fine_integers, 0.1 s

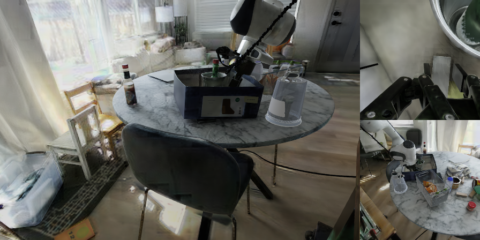R 572 -29 44, 25 31 -92, 32 -92 -23, 37. Camera 258 610 336, 58 -66 -47, -77 -64 -5
57196,-2874,4391,-27973,-4081,-4343,3690

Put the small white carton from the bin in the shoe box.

56655,-3176,9855,-27966,-4104,-4307,3739
